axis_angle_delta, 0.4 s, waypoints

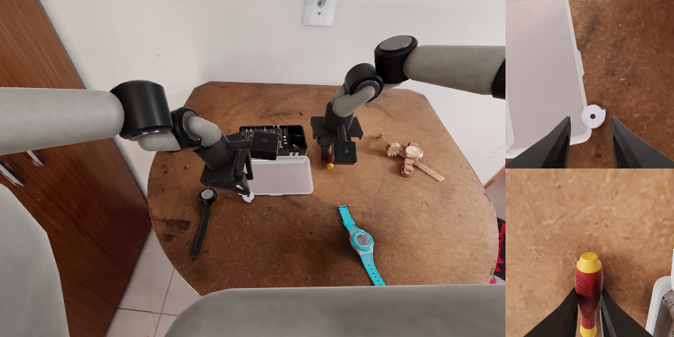R 498 -123 17, -1 -1 -100, 6 100 -1, 18. L 385 73 54, 2 -46 -89, -98 17 -11, 33. Base. Camera 66 58 443, 68 0 -73, -1 -100 -2

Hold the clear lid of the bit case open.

right position: 0.2 0.1 -0.1; rotation: -0.12 -0.40 -0.91 0.2; gripper: 3.0
left position: 0.0 0.0 -0.1; gripper: 3.4
base: 0.0 0.0 0.0
